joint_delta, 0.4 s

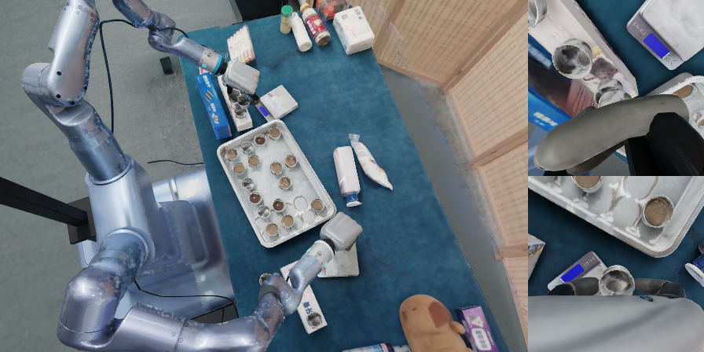R joints 55 -79 8 -70 -66 30 -16, 522 -197 80, -5 7 -100, 80 60 0, 39, tips -11 98 114, -26 133 141, -31 77 83, -45 60 77, -63 68 61. L joints -41 -56 -1 -91 92 40 -5, 390 290 111, -19 -29 -94, 84 -54 0, 39, tips 13 93 120, 28 129 139, 32 74 89, 50 64 80, 65 80 68. Camera 286 -269 1062, 9 29 -95, 95 -30 0

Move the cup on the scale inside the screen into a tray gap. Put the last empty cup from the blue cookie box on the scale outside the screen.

R537488502503445483531482 L453424502640512472409483
